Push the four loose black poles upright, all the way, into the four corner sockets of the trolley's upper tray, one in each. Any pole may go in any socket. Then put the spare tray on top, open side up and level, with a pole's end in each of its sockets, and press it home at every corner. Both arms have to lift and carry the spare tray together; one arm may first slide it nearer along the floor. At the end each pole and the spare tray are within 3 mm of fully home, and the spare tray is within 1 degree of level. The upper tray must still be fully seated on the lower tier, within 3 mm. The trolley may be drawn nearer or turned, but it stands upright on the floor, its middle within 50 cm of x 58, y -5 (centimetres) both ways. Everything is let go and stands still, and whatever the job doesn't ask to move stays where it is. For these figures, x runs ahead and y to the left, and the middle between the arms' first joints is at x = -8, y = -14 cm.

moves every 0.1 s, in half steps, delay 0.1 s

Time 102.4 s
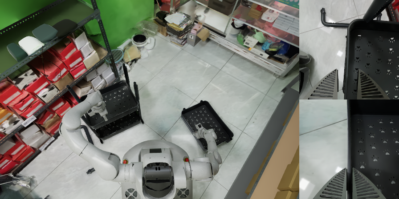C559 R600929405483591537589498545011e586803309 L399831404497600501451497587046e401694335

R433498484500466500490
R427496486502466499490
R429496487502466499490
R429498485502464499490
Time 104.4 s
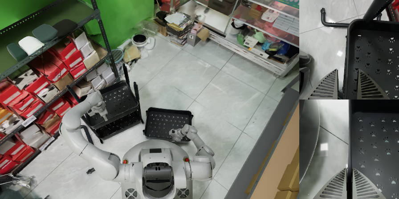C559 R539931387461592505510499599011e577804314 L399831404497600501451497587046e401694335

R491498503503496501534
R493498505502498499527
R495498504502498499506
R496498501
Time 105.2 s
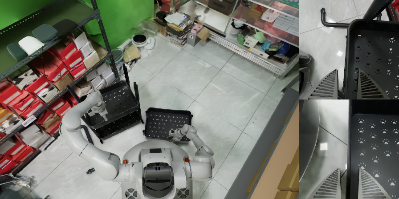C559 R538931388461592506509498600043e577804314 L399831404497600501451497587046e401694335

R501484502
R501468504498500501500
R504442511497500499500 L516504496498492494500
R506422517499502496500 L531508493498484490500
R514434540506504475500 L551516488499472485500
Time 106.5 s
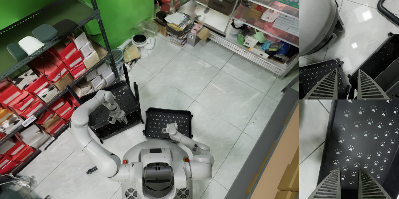C559 R551918405519594529481474595043e576804315 L439842396517598494408518534046e408706346

R545492531512462464500 L612580511477434532500e674556588
R551490530509458467500 L611606530489434536500e668572571
R557492528507454468500 L610630539500434540500e663590556
R561492527506452470500 L597648544515448537500e632592537
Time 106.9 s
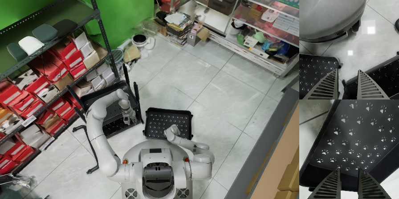C559 R561917410531584545448476582043e579803315 L457855400506599489400506498046e430713358

R562492524507452472500 L576650539527468527500e598588518
R566494519506450475500 L560640536534488513500
R569496515505450479500 L550634537540500505500
R576496509507448483500 L543634538545516496500
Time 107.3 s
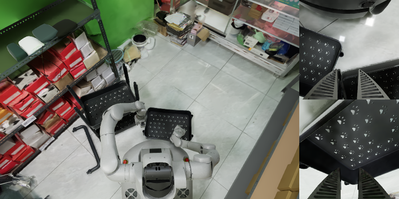C559 R572916414527576559419485557043e592799312 L470882411491599510403494477046e449730362

R579496501507446485500 L539632537546528492500
R576496494505452490500 L532610523538530488500
R569494492504460494500 L527588509529530487500e491594482
R553492494503470497500 L515560507524524489500
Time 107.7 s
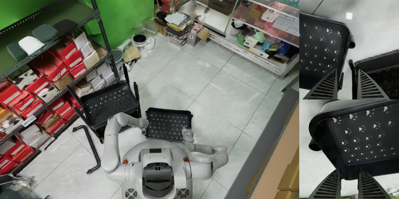C559 R585915414507571570402490519043e608790306 L478906420504591542400505498046e452748360

R546494492501476497500 L501546504518518491500
R531494493501484497500 L501528502511512494500
R526494495501490497500 L500518500508508497500
R511496500 L501508502504504499500
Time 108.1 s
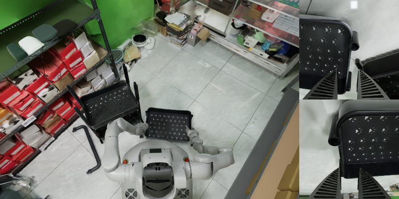C559 R591914412499570571401491507043e614786303 L478912420511586549401509507046e451757358

R507500502 L500504500
hold
hold
hold
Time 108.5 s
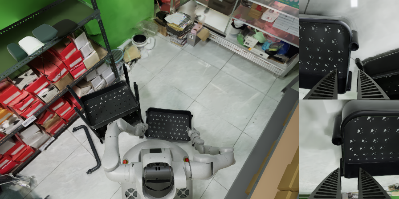C559 R592914412498570571401491506043e614786303 L478913420512586550401509508046e451759357

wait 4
R503518497500502500500 L508520505500504500500
R508536493500504500500 L515540512
R507546489 L517550507500504500500
R504546492501506502500 L515552501500504500500
R501546497501506502496 L509554497498502501493
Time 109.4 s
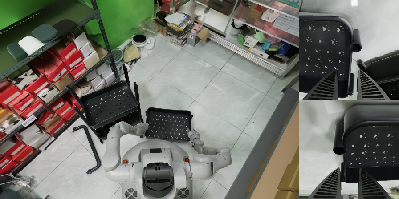C559 R594922411500570571401492508043e609791303 L480921423514585550401509511046e455768352

R498548501 L506554494498502501493
R498540501501502502493 L505546490499500498491
R498532501501502502495 L505538490
R500520500500502500491 L504526492498500501492
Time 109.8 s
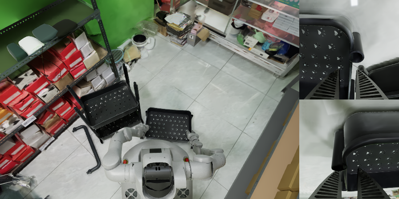C559 R594930411500570571401491508037e602796303 L480928423514585550401509512037e459777346

R501512502502502499494 L505516492498500501494
R501504502501502502489 L506506494499500498489
R503498501501502502492 L503502497499498498492
R503494501500502500489 L502498499500498500489
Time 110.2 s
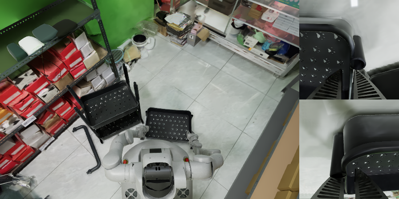C559 R593932411500570571401491508023e599799303 L481931422514586550401509513024e461780343

R503494501500502500494 L500498500500498500493
R503494503502500499491 L501496502500500500491
R505496502502500499494 L499496503500500500495
R503496503500502500488 L498496501500500500488
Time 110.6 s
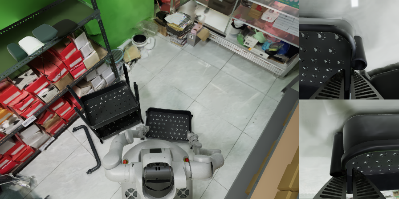C559 R593932411500570571401491509010e599798303 L481931422514586550401510512011e461780344

R501498502500502500492 L498498501500500500490
R503498501500500500495
R503498501501500502495
R503498501501500502495
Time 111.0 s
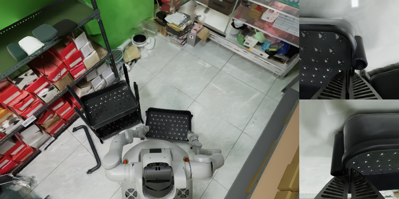C559 R593932411500570571401491509004e600798303 L481931422515586549401510512004e460780344

hold
hold
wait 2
R504496505 L499494504
R505490509 L501490508
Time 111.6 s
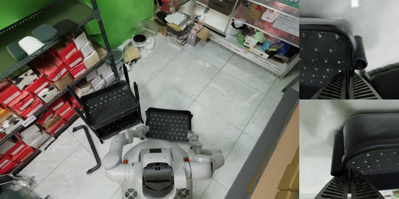C559 R593931411499570571401490509004e600798303 L481930422515586549401510513004e460779344

R507480521 L504478518
R510470533 L507470525499496503496
R517454547500498500495 L513454536
R524442555 L517442543
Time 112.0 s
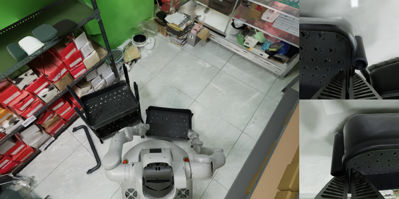C559 R594928414499571571401490509004e603795305 L482926426514586549401509511004e460775347

R531424568499496498495 L525424553500498500496
R534412577 L527414558500496500496
R535404581502496499495 L531406561
R537404578 L530404559502496499496
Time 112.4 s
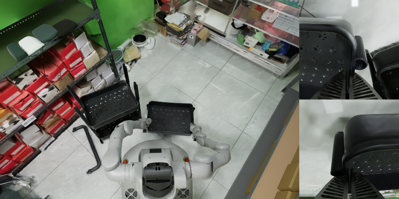C559 R599914426497571570401490506004e610787310 L487912435512586549401509509004e461763354

R535402574502496499495 L529404556
R533398573 L526402554500496500496
R530396570500496500495 L523400553
R529396568 L521398552501496502496e491436516
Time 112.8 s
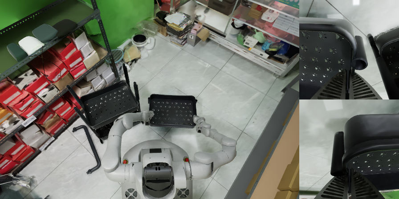C559 R604896440495571570401490504004e616777315 L492894445512586549401510507004e461750358

R524394566502496499495e515464518 L516396550e488436515
R512392564e511468517 L506398547501496502496
R506396553 L501396544
R508396550499498498495 L501394544
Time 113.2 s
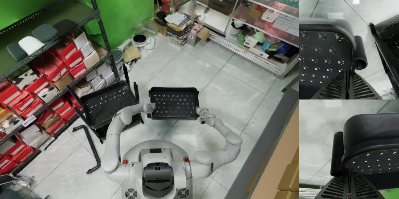C559 R608875452494571570401490501004e619770319 L496874454510586549400509504004e460738361

R504388552499496498495 L497390544500498500496
R502386552 L495388540
R499382549 L491386539502496499496
R497382544500498500496 L489386536
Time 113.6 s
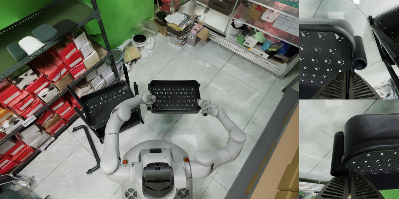C559 R608855461493571570400490500004e620762323 L496853462509587549400509503004e459725361

R498380537 L489386529
R497380533e496472525 L490384525500498500496
R496378529502498499496e495474523 L489380523
R494392519 L486380520
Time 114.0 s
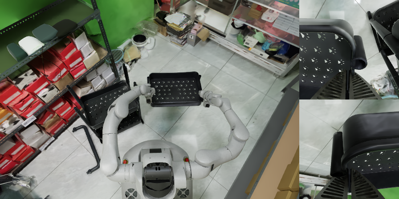C559 R607831468492571570401490499005e620756328 L495832466509587549401510501004e457714360

R497390514 L488380515503496501496e479446488
R495378517502498499495 L488376513e478446487
R493378511 L483382506
R492380507 L484380502
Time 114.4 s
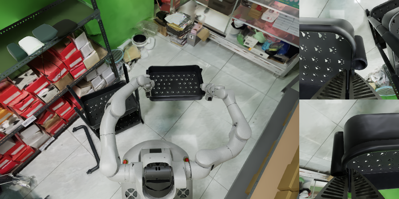C559 R605810471491572569401490497004e619749332 L494809468509587549400510500004e454703357

R493378505504498501496 L483378500505498502496
R492380503 L483378495505498502496
R491386499505498502496e493472517 L480378492506496504496
R487388498507498502496e491472516 L478378491506496504496
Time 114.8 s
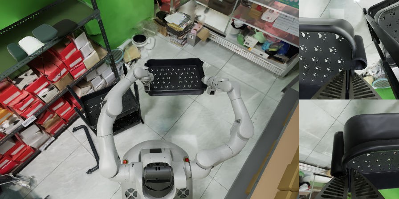C559 R603787471489570571401489495004e618741336 L491786467508586551400509499004e452692353

R480408492505498502495 L471382485506498504496
R478406493504498501495 L468384482506498504496
R465402498505496502495 L456388478506494506496
R455406499505494502495 L445394477506494506496
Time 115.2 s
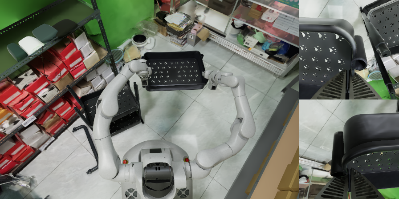C559 R598768470486567573401487493004e617736339 L487764463504584554400507497004e448681346

R430422502505492502495 L423412475506492504496e441456460
R413434506504492501495 L403430473503490503496e428464460
R397452509501490497495 L388454472503490501496
R391462511501490497495 L384468472500490500496
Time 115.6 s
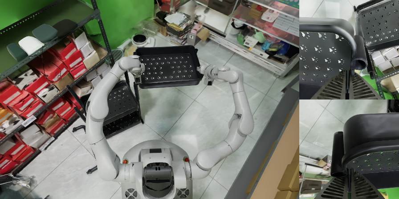C559 R583754470481565573402486487004e613731344 L472749458500583556400506492004e438673339

R385476512499490496495 L381482471500488500496
R385482512499490496495e455470535 L381488471499488498496
R384484514499490496495e453470534 L381492471499488498496
R388476515501490497495 L383494470499488498496
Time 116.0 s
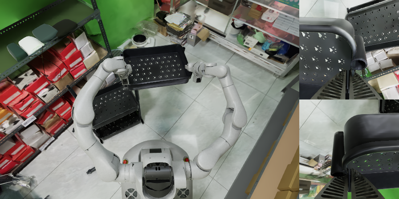C559 R560751472477567570403487480004e604727351 L451746452498584555401507485005e424671331

R386482514501490497495 L383498465500488500495
R384488510499490496495 L383500464498488501496
R384490510499490496495 L385500463498488501496
R384490508501490496495 L385500465500488500496
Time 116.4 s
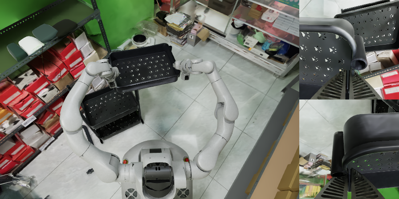C559 R537749474473568568404489473005e592722358 L430746445495584553403509477004e412672324

R383494506501490497495 L385500463500488500496
R383494506501490497495 L386500460500488500496
R384496503501490497495 L388500460501488502496
R386494501501490497495 L390498459501488502496e463510456
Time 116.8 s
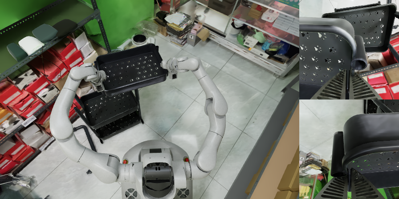C559 R514748474468569566407489466005e578719362 L409746438492585553405510470004e402675316

R385496499501490497495 L389498457501490502496e467510457
R387494498504492499495 L390492459503490501496
R387498494504492499495e425482499 L391496458503490501496
R388502491501492497495 L391500456503490501496
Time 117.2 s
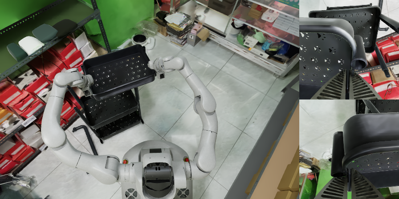C559 R491748473464568563409490459005e563717364 L388747429489585552407510464004e395678308

R387498488502494499495 L390500455503490501496
R388500483504494499495 L389502453503490501496
R403506484504494499495 L403506456501492502496
R418506485 L416506462e489508476
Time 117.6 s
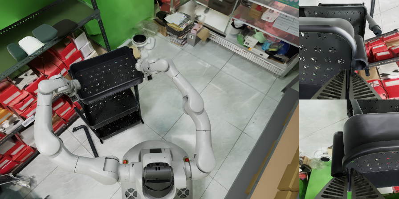C559 R468749470460568562412490454005e548715362 L368747421485584552410510459004e389683301

R438506488502498499495 L434506471501496502496e496502482
R450504490 L446500475
R471502496 L464498483
R482502498501500497495 L474502488500498500496
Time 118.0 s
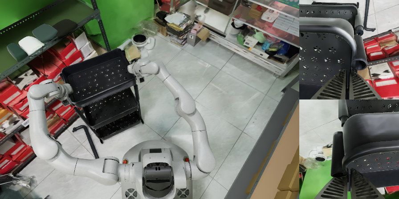C559 R455750466459568561413489453005e538714360 L356749415484584552410509457004e387684298

R495500504 L487498494
R503498503 L493498498e506490498
R508500504 L496498499e506490498
R506500504 L494490502
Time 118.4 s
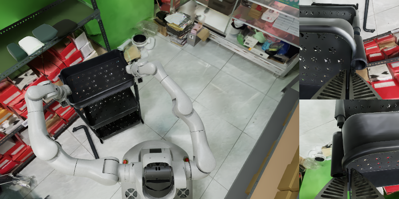C559 R453750466459568561413489452005e535714358 L355750414484584551411510456004e387684298

R506500504 L494494502
R506500504 L494496502
R505500502 L494498500
R505500502 L496498499
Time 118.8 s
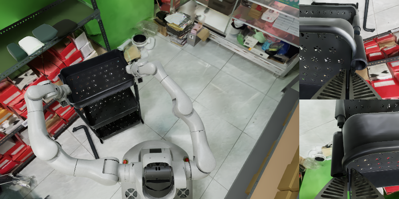C559 R453750466459568561413490452005e535714358 L355749414484584552411510456004e387684297

R506500504 L496500499
R506500504 L496500499
R506500504 L496500499
R506512500 L495510498
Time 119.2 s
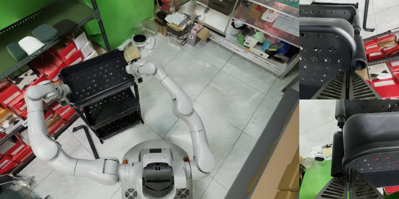C559 R453750466459568561413490452005e535714359 L355749414484584552411510456004e387684297

R508524497 L496520495
R507530495 L495526493
R505530496 L495526493
R504522501 L496520495e499500492
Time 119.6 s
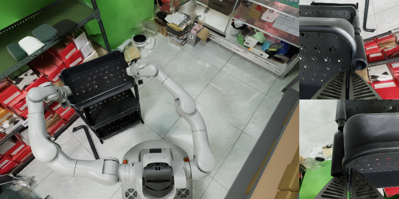C559 R454754465459568561413491452005e540717361 L355753413484584552411510456004e385686296

R505516502 L495516498e502496495
R504506505 L494498500
R506504504 L496498499
R506502504 L496500499
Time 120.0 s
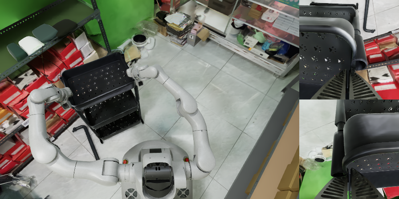C559 R454757465459568561413491452005e542720362 L355755413484584552411510456004e385687295

R503500503 L495500498
R503500503 L495502498
R503500503 L495502498
R503500503 L495502498
R503498503 L493502498
R503502503 L493506498
R503506503 L493510498
R503506503 L493510498
R504506505 L495512498
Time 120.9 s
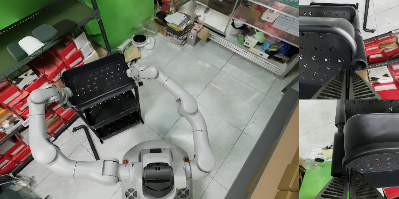C559 R454758464459568561413491452005e542720362 L355756413484584552411510456004e384687294

R504508505 L495514498
R504506505 L495510498
R503506503 L495510498
R503510503 L495514498
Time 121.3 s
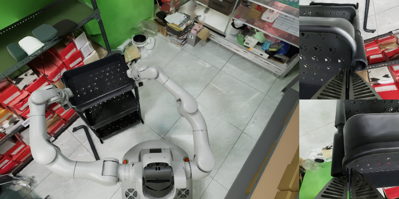C559 R454759465459568561413490452005e543721362 L355757413484584552411510456004e384688294

R503508503 L494512496
R503508503 L494512496
R504510505 L493512498
R504512505 L493514498
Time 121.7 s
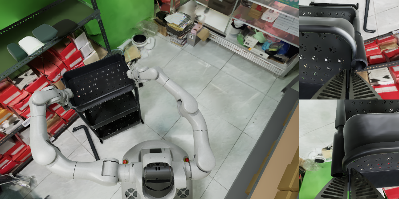C559 R454761464459568561413490452005e544722363 L355759413484584552411510456004e383689294

R504508505 L495512498
R504508505 L495512498
R504510505 L495512498
R504512505 L495516498
